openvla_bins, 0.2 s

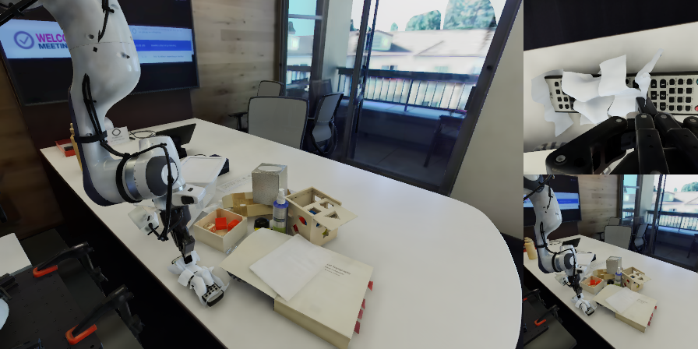R -209 236 731, 15 95 28, -61 -14 78, 2. Camera 594, 0 -90 -43

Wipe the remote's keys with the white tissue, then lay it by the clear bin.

118 123 138 128 127 128 0
